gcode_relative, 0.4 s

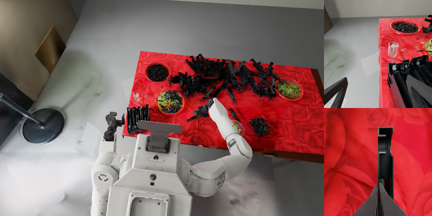R 563 -283 54, -20 36 -91, 87 49 0, 2. L 440 346 207, 94 1 -34, 0 -100 -1, 89. Camera -115 -24 1482, 45 3 -89, 11 -99 2

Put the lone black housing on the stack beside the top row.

T1 G91 G1 X-1.9 Y9.0 Z18.7 A0.1 B-0.1 C0.1 S0.4
